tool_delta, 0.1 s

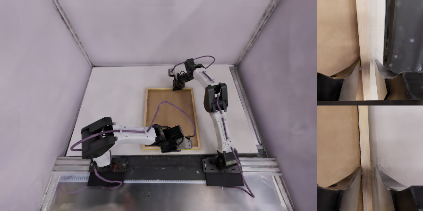R 88 827 639, -76 65 6, 5 -3 100, 27. L 36 829 210, 37 93 -1, -1 0 -100, 27. Camera 856, -2 86 51, 100 3 0

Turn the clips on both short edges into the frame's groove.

R503497492501498503541 L495500492501497499542
